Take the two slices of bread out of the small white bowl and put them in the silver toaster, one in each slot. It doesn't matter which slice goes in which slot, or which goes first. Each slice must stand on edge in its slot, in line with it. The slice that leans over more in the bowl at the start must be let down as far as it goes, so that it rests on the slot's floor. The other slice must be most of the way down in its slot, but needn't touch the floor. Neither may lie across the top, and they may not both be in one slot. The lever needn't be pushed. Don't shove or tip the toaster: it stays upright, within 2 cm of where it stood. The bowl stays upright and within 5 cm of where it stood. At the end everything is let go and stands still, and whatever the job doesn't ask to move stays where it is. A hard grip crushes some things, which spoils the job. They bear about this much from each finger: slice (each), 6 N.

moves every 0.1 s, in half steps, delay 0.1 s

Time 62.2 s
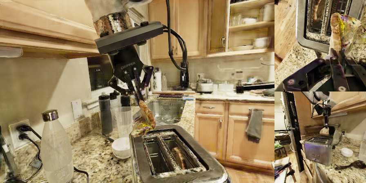C511 R504527344528596509407529477008e598438303

R542500446496520495500
R539498451496518495500
R539498455497516496500
R538498457497516496500
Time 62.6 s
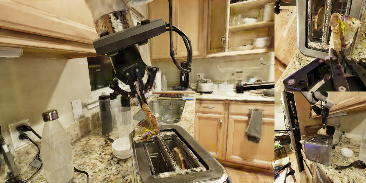C511 R505527340529595507406530481008e600438302

R537498459498516495500
R537498459498514495500
R534498464497512496500
R531496469497510496500
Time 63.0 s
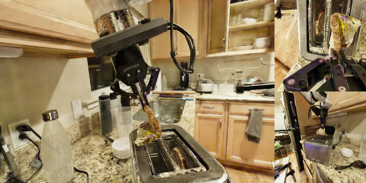C511 R507528337530595506406531485008e600437302

R531496474497510496500
R530494475497508496500
R529494477497508496500
R529494477497508496500
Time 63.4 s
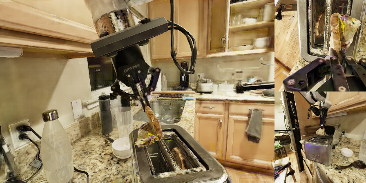C511 R508528336531595505406531486008e601437302

R524494481498506499500
R517496486
R510498494
R505500498
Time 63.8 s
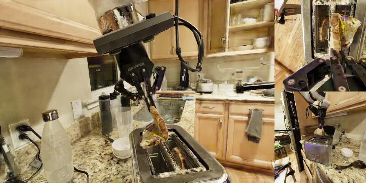C511 R511527334531595503406532488008e603437301

hold
R495504504
R495502504
R494502503
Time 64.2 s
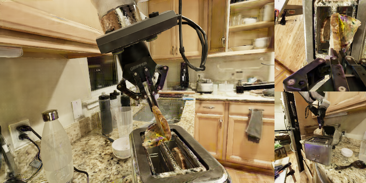C511 R511527334532595503406532489008e604436301

R494502503
R493502501
R493502501
R492502502
R494502503
R494502503
R494502503
R494502503
R494500503
R495498502
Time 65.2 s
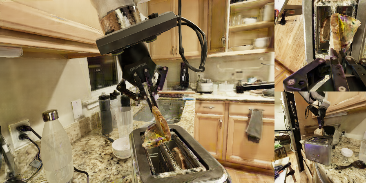C511 R511527334532595503406532489008e604436301

R496498503
hold
hold
hold
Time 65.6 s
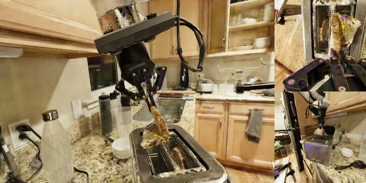C511 R510527334531595503406531489008e603437301

hold
R502516501
R500530500
R501540498
R503546499
R505544498
R508540498
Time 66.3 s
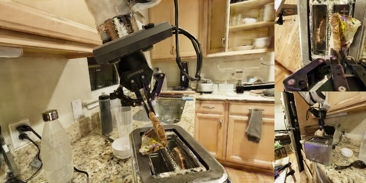C511 R509532334532595503406532488008e601437301

R506534497
R504528497
R504528497
R502530497
